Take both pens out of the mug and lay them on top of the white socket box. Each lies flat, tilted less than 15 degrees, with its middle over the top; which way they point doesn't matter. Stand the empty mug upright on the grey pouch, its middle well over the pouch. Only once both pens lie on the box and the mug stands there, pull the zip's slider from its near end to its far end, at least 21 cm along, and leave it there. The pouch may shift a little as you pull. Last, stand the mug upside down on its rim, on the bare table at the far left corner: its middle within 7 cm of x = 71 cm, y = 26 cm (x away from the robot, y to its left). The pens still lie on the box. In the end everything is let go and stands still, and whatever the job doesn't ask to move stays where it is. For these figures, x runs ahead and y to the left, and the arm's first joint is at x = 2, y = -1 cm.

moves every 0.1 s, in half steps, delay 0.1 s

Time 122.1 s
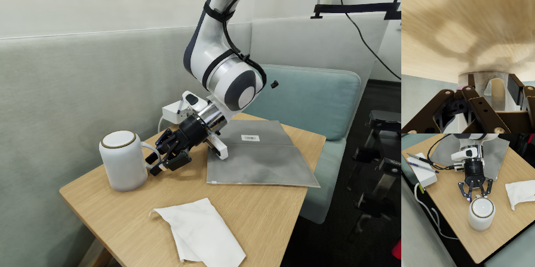C531 R464586343424553462545500410045e558451320

R533476507
R551458515
R562442519
R575422514e530414486
R583406505e541400480
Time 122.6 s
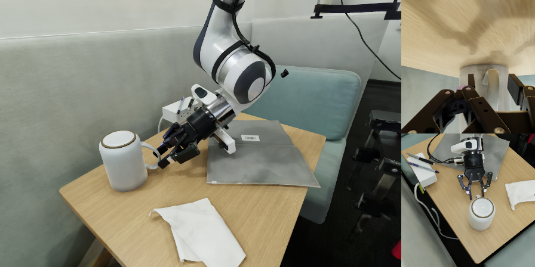C531 R470580346423552463543500410045e560445321

R576410494
R566420485501496496500
R545448481501494496500
R530472484500494497500
R519490487501494496500
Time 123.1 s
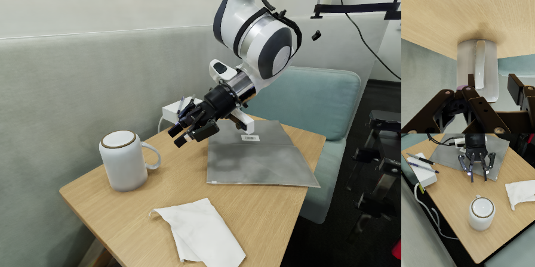C531 R480566348423552464543500410045e566432320

R511500491501494496500
R507504492501494496500
R504502493501494496500
R502502494
hold
